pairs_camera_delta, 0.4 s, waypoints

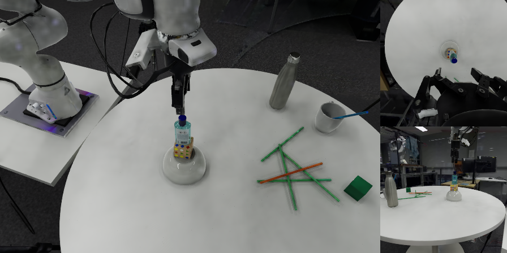R -17 -64 685, 2 67 75, 14 -74 66, 88. Camera 800, 0 -65 -76

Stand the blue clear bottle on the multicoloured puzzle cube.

position x=-4 y=-4 z=+1 rotation rx=+1.5 ry=-1.1 rz=-0.1
